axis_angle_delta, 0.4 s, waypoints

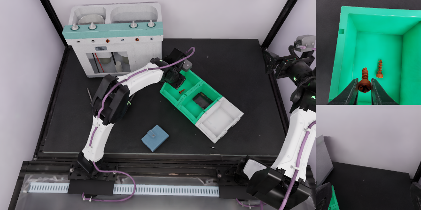R 335 -353 404, 95 26 -19, 26 -96 -1, 86. L 421 -40 97, 40 -30 -87, -67 -74 -5, 13. Camera -176 22 955, 47 3 -88, 4 -100 -1

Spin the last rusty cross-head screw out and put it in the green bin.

right position: 0.0 0.0 -0.1; rotation: 0.64 0.51 0.58 0.1; gripper: 8.6
left position: 0.3 -1.0 -2.5; rotation: -0.20 0.66 -0.72 3.5; gripper: 0.0
